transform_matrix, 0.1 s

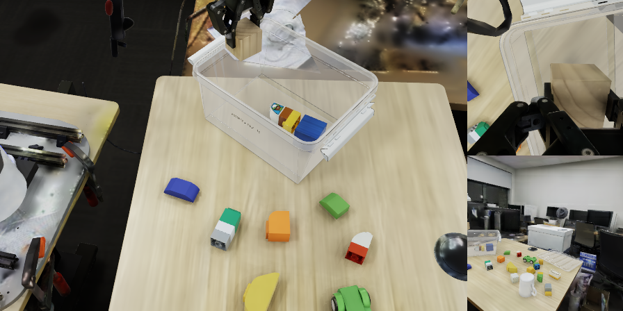R 428 319 224, 2 0 -100, 68 73 1, 52. Camera 550 -412 817, -11 60 -79, 98 19 0
matrix: -0.733 0.681 0.016 0.428 0.681 0.733 0.003 0.319 -0.010 0.013 -1.000 0.224; gripper: 0.052

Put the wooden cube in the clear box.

matrix: -0.721 0.693 -0.007 0.449 0.693 0.721 -0.004 0.351 0.002 -0.008 -1.000 0.188; gripper: 0.012
